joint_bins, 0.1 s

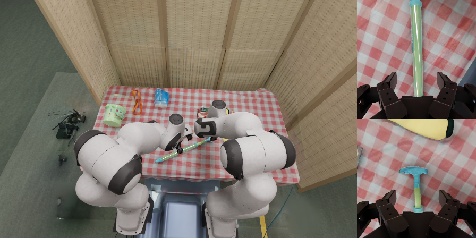R joints 7 3 4 -148 1 151 29, 439 -169 116, 0 1 -100, -90 -44 -1, 72. L joints -4 -6 -31 -157 -5 152 -11, 333 32 122, 1 0 -100, -89 -45 -1, 68. Camera -136 -10 1214, 52 4 -85, 8 -100 1

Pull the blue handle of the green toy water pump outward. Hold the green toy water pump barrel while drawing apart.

128 130 128 128 128 129 127 216 128 130 128 128 131 130 125 203
